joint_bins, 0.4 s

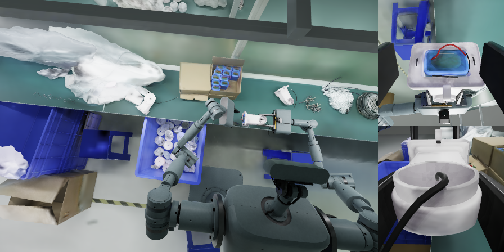R joints -29 64 73 -77 112 80 -92, 477 -136 583, 0 99 -13, 100 0 -1, 57. L joints -158 -98 124 -106 -38 99 -142, 469 19 602, 1 -64 -76, 100 0 1, 69. Camera 220 294 1560, 17 2 -99, 11 -99 0

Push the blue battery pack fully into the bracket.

128 128 128 128 128 128 128 47 129 128 129 128 129 127 128 196
